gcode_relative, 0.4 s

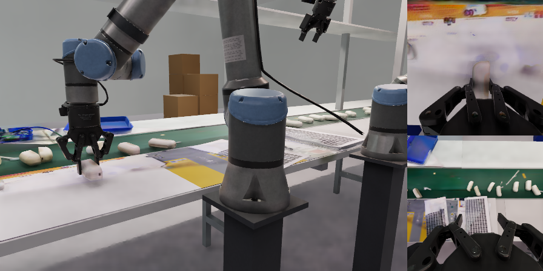R 376 -359 415, 45 0 -89, 2 -100 1, 88. L 350 561 36, -1 0 -100, 1 -100 -1, 39. Camera -425 738 275, 80 -56 -20, -58 -82 0

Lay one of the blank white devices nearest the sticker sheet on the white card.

T2 G91 G1 X-0.2 Y-0.2 Z-6.7 A0.1 B-0.1 C-0.2 S61.4
